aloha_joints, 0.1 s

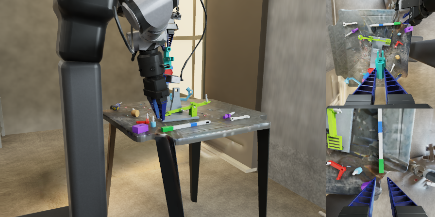R joints -23 -63 67 -133 -21 74 -19, 192 -212 58, 25 3 -97, 16 -99 1, 32. L joints -77 48 -52 -114 84 90 92, 323 31 297, 2 -25 -97, -99 -11 0, 21. Camera -218 -1180 325, 39 90 -22, 92 -40 0
[-1.349, 0.835, -0.909, -1.984, 1.473, 1.572, 1.599, 0.20, -0.402, -1.096, 1.168, -2.326, -0.371, 1.292, -0.338, 0.31]

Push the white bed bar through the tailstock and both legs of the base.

[-1.359, 0.775, -0.940, -1.901, 1.449, 1.554, 1.687, 0.00, -0.402, -1.096, 1.168, -2.326, -0.371, 1.292, -0.338, 0.32]
